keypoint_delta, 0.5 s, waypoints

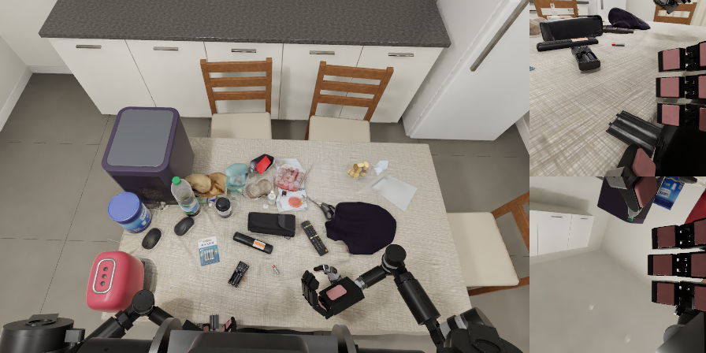R 182 1165 215, -81 41 42, -57 -68 -45, 44, tips -25 92 159, -30 137 164, -37 157 139, -34 178 114. L -196 1363 37, 18 96 -23, -98 15 -12, 55, tips -24 -98 159, -25 -153 167, -31 -176 143, -30 -195 116. Camera 1371, 0 88 47, 100 0 0

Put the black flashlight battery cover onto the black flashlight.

R500500500497497498502503502t500500500i500500500m500500500r500500500 L501500501521496502478503496t502499499i497513490m492524482r492524483
